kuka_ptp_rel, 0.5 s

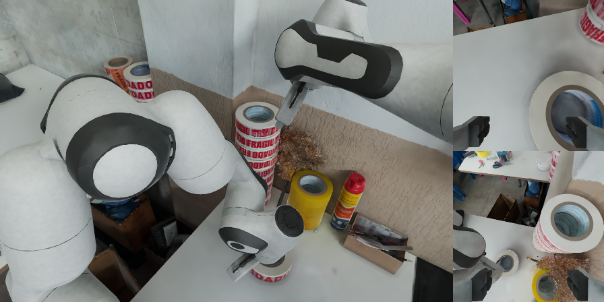R joints 12 0 16 -105 15 114 -14, 508 11 460, 3 29 -96, 99 -14 -1, 77. L joints -21 13 -22 -148 46 149 -93, 305 27 94, 16 24 -96, 81 -59 -1, 78. Camera -126 -6 873, 73 19 -66, 26 -97 0

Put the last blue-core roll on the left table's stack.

R: PTP_REL {A1 -0.02, A2 -0.14, A3 -0.02, A4 -0.16, A5 0.15, A6 0.20, A7 -0.15}
R: GRIP(78.0)
L: PTP_REL {A1 0.81, A2 0.24, A3 -0.84, A4 0.22, A5 0.64, A6 -0.38, A7 -0.69}
L: GRIP(78.0)
